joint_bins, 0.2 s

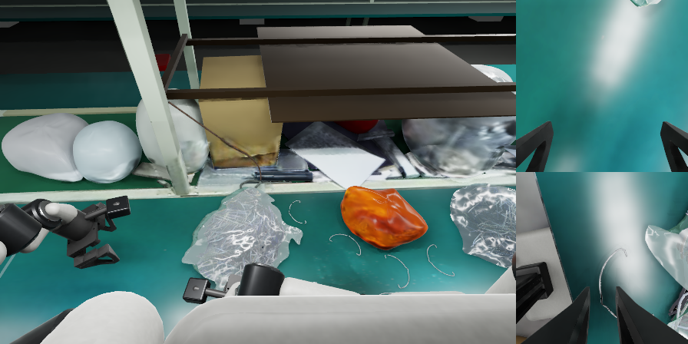R joints -4 17 -76 -115 -12 81 -15, 237 118 42, 6 28 -96, 98 -18 0, 21. L joints 47 76 48 -123 10 22 -71, 369 401 118, 13 -28 -95, -91 -42 0, 89. Torso joints 673. Base. Camera 63 59 672, 70 -1 -71, -1 -100 0

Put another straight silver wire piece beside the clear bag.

127 156 137 98 132 132 129 64 128 128 128 128 128 128 128 252 128 128 128 128
